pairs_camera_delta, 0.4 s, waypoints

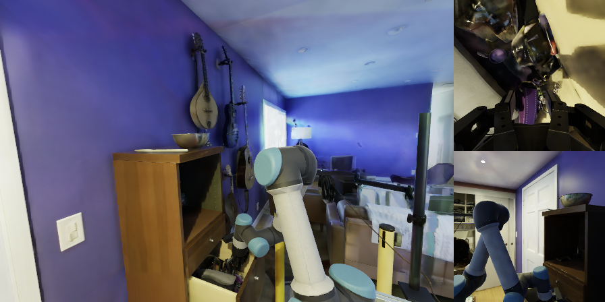R 47 601 926, -12 96 23, 80 -5 60, 41. Camera 677, -5 -99 -10

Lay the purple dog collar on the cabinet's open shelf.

position x=-2 y=+21 z=+9 rotation rx=+0.0 ry=+0.3 rz=+0.2 grip=-1
